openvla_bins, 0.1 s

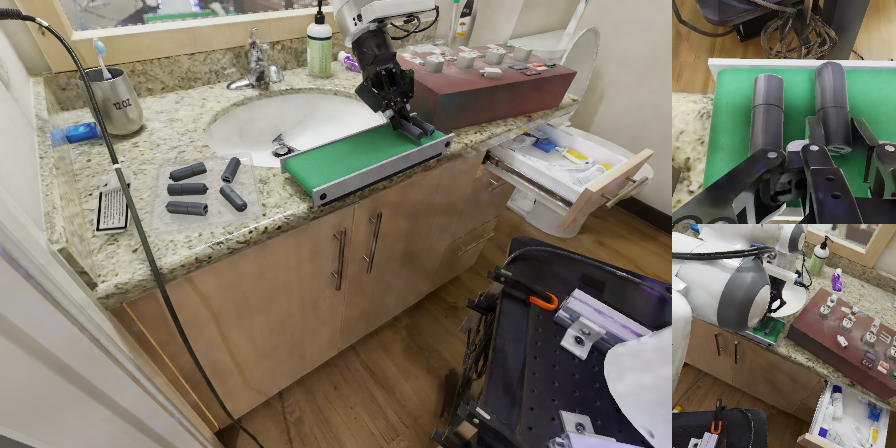R 124 -196 620, 39 91 10, -81 40 -44, 21. Camera 354, 4 -71 -70

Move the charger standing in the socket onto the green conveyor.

128 128 128 128 128 128 0
